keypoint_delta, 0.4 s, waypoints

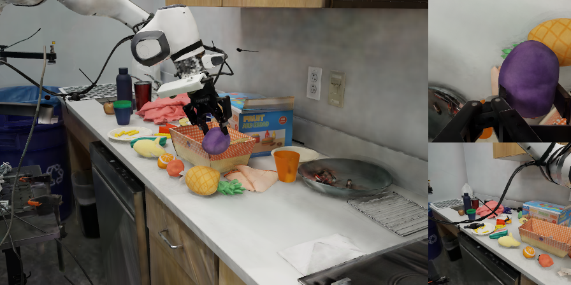R 6 333 1130, 32 95 0, -81 28 51, 54. Camera 508, 0 30 95, 100 0 0

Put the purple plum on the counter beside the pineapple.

R524534383470510524538487487
